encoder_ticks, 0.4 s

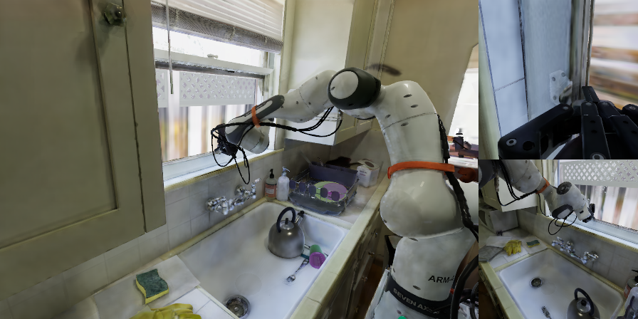R joints -31 32 29 -100 18 185 55, 834 -113 345, 82 4 -57, 57 1 82, 0. Camera 14 626 626, 65 -71 -29, -73 -68 3
1694,2412,2379,907,2258,4156,2669,0

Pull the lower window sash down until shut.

1697,2419,2381,894,2276,4178,2640,0
